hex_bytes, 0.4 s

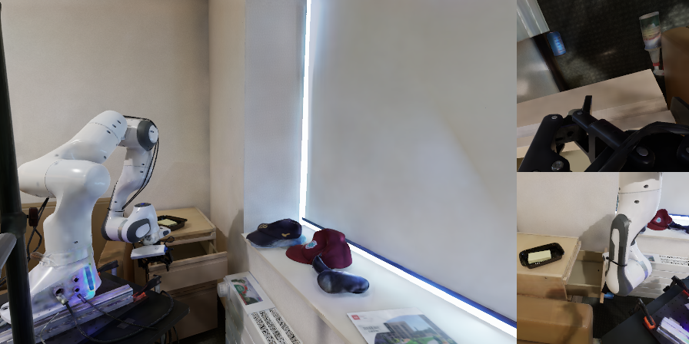R -461 625 1123, 10 98 17, -99 11 -10, 86. Camera 531, 0 13 99, 100 -1 0

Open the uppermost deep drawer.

7FEA0A6B27C0843777001
